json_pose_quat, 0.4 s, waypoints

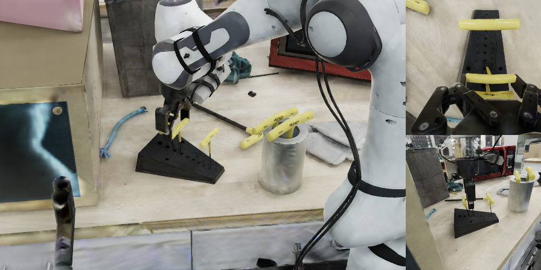R 459 334 103, 2 1 -100, -81 58 -1, 78. Camera -706 421 996, 78 -10 -61, -13 -99 0
{"arm": {"position": [0.459, 0.334, 0.103], "rotation": [0.014, -0.456, 0.890, 0.001], "gripper": 0.078}}

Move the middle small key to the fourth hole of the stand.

{"arm": {"position": [0.458, 0.334, 0.105], "rotation": [0.015, -0.456, 0.890, 0.001], "gripper": 0.088}}
